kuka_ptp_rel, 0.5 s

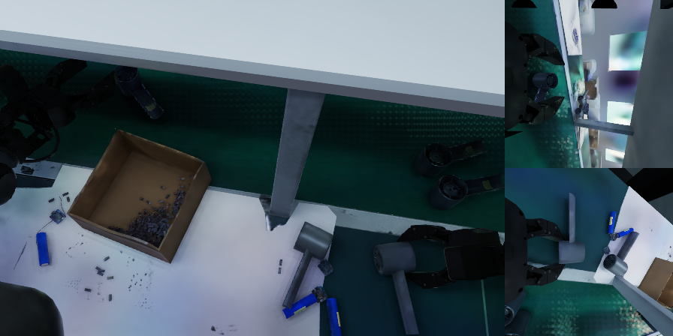R joints 11 -74 5 -71 -5 -42 69, 348 -461 23, 9 45 -89, 94 25 22, 59. L joints -8 25 -2 -94 22 16 -16, 633 251 129, 93 -32 -18, -33 -94 0, 82. Camera 120 -183 770, 45 8 -89, 17 -99 0

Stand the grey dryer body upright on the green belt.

R: PTP_REL {A1 -6.53, A2 -0.60, A3 0.39, A4 -10.15, A5 10.15, A6 4.39, A7 -1.87}
R: GRIP(18.3)
L: GRIP(82.0)
